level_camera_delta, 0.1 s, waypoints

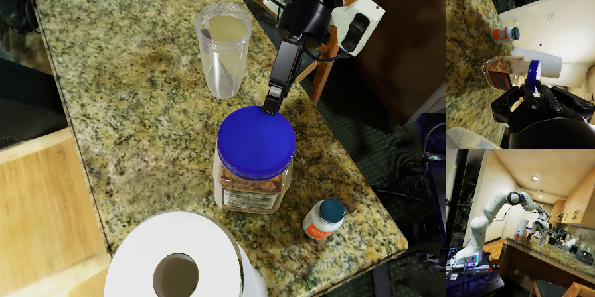R 72 443 287, -37 38 -85, -15 -93 -34, 24. Camera 626, 0 90 44, 100 0 0

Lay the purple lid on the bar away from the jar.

R502488500500500500476
